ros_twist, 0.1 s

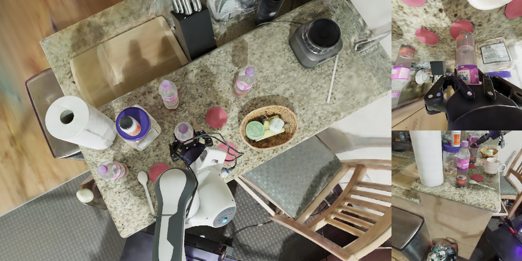R 615 159 160, 60 51 -62, -63 78 3, 59. Camera 487 80 1079, 16 5 -99, 28 -96 0

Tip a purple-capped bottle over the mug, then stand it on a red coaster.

twist: {linear: {x: 0.000, y: 0.000, z: 0.000}, angular: {x: 0.00, y: 0.00, z: 0.00}}
gripper: {position: 0.019}
